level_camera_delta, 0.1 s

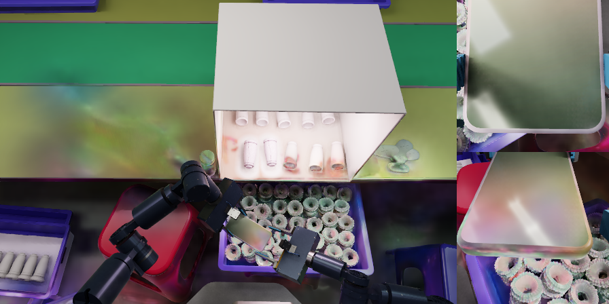R 112 1128 247, -79 44 44, 49 0 87, 92. L 17 1129 306, 44 86 -27, -54 1 -84, 80. Camera 1158, -1 89 46, 100 1 0

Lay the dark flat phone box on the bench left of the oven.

R520502490499500497500 L475498505500500500459
